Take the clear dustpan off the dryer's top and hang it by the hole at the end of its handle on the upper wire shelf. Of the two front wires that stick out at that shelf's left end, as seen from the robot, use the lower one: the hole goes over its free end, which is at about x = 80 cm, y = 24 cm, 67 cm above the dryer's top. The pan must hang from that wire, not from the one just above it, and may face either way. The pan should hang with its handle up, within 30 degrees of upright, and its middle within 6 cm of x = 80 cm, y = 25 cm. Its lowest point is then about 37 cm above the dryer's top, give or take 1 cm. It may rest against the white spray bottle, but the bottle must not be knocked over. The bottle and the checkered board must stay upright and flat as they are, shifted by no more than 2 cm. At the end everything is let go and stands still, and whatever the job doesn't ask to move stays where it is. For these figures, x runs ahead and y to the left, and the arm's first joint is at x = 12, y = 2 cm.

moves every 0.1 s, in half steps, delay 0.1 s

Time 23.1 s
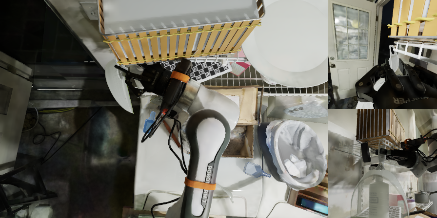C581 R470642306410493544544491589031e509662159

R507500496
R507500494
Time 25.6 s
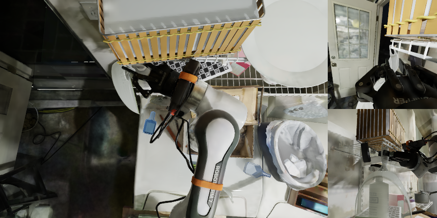C581 R474643305410493543543490590031e510662159

R504502499
hold
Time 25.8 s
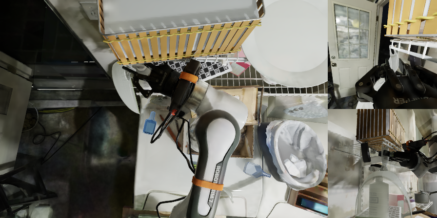C581 R475643305410493543543490590031e510662159

hold
hold
R502500499500498500525
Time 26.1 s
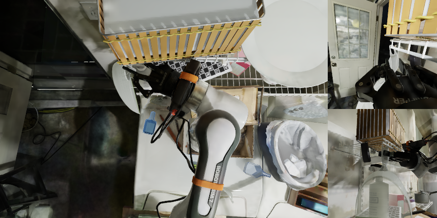C581 R475643305410494543543490590031e510662160

R502500499500500500525
R502500499500500500525
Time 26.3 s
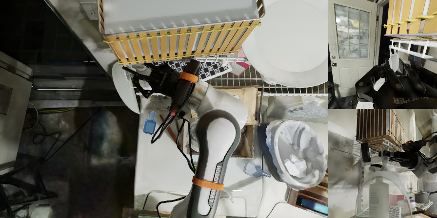C581 R475643305410494543543490590036e510663160

R500500500500500500517
R498500501500500500506
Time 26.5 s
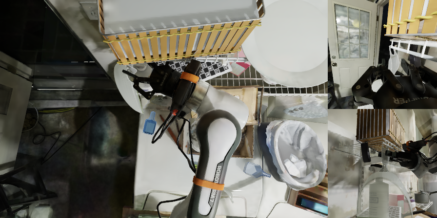C581 R475643305410494543543490590053e510663160

hold
hold
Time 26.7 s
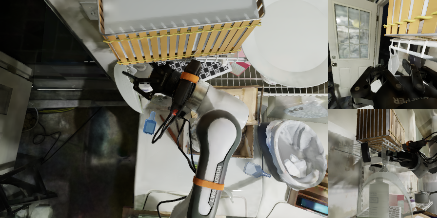C581 R475643305410494543543490590056e510663160

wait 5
R505500496
R514502492
R526502482
R540504472
R548504448
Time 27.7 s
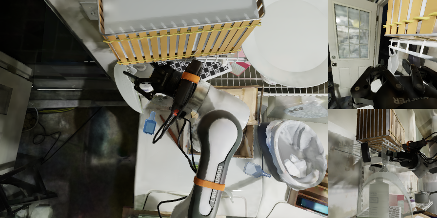C581 R476643305410494543543490590056e510662159

R551506422
R541506398
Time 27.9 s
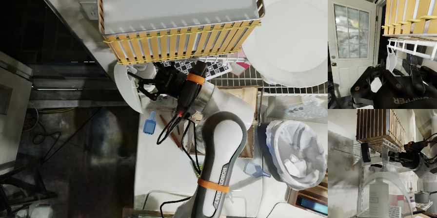C581 R480643303410494544544491589056e512662158

R527504385
R511504402
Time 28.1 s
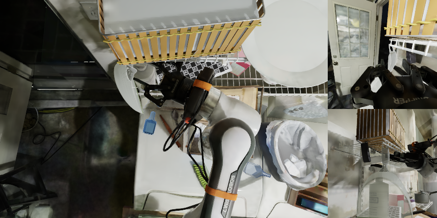C581 R484643298410495543544491590056e515660153

R497508412
R489512422
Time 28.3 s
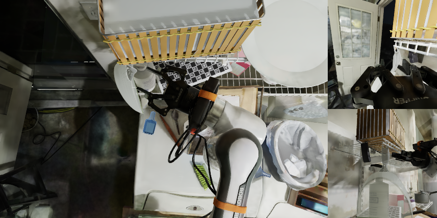C581 R485642292410494543543492590056e519658147

R485516431
R487514437
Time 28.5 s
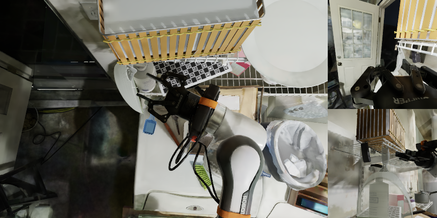C581 R485642288410494542543492590056e522657143

R492512446
R494510454
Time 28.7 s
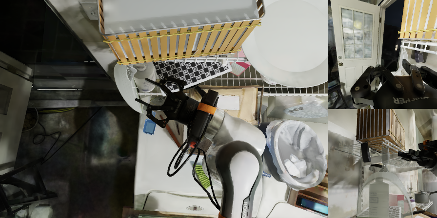C581 R484643285410493542543492590056e524657139

R495510458
R494512462
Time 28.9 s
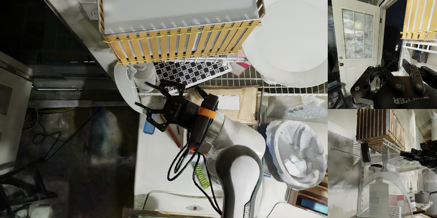C581 R484642283410493542542493590056e526657136

R492512463
R494512462
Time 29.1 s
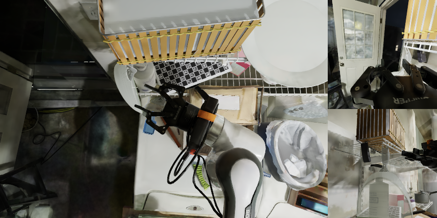C581 R484642281409493542542493590056e527657135

R495512466
R497510472
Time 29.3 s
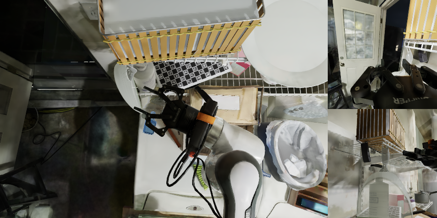C581 R483643280409493542542493590056e528657133

R498510478503502497500
R497512482503502497500
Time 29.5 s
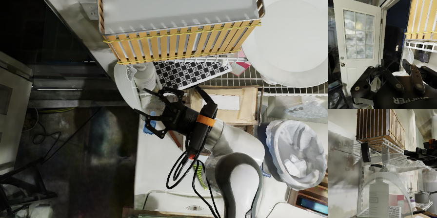C581 R483642278409492542542493590056e528657132

R498512486503502495500
R496512486505504495500
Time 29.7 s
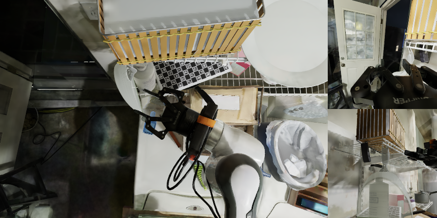C581 R483643278409492542542493590056e529657131

R496508486503502497500
R499504488
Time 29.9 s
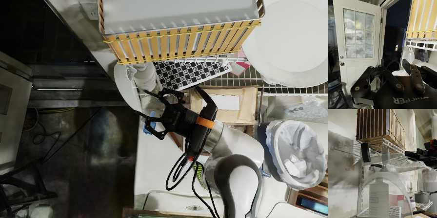C581 R483644278410493542543492590056e529657131

R500502492
hold
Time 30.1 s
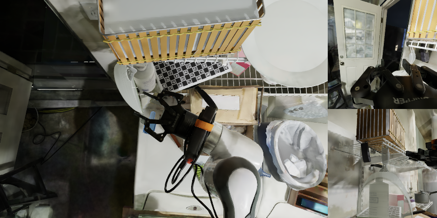C581 R483644276410493542543491590056e530657129

hold
R499500504
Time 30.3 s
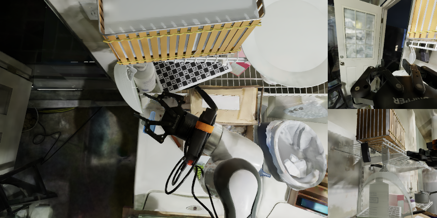C581 R483644276410493542543491590056e531657129

R500500506
R502500506
R502500506
R502500506
R502500506
R502500506
R502500506
R499498504
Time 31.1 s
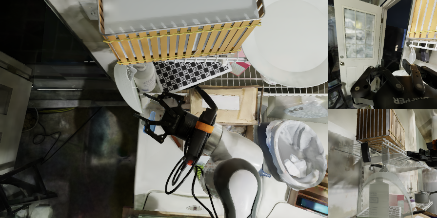C581 R483644276410493542543491590056e531657129

R499498504
R499496502
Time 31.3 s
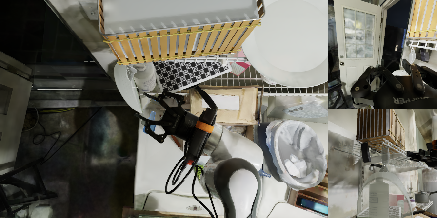C581 R483644276410493543543491590056e531657129

R499496502
hold
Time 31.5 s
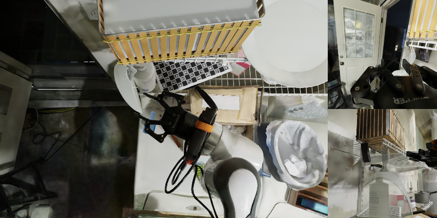C581 R483644276410493543543491590056e531657129

hold
hold
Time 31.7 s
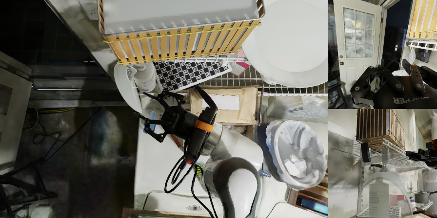C581 R483644276410493543543491590056e531657129

hold
hold
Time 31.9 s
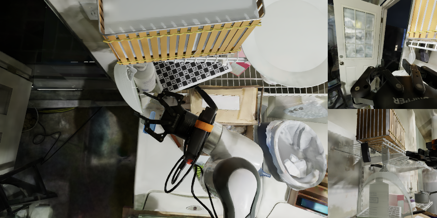C581 R483644277410493543543490590056e530657129

hold
hold
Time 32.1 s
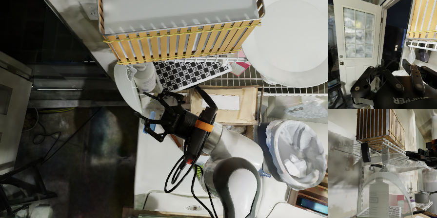C581 R483644277410493543543490590056e530657129

hold
hold
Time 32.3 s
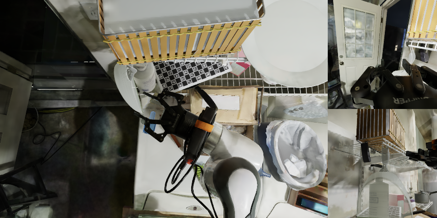C581 R483644277410493543543491590056e530657129

hold
hold
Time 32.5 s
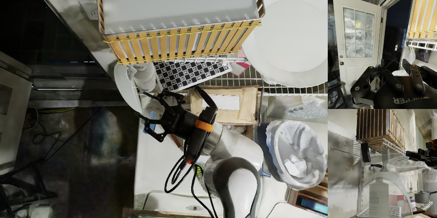C581 R483644277410493543543491590056e530657129

hold
hold
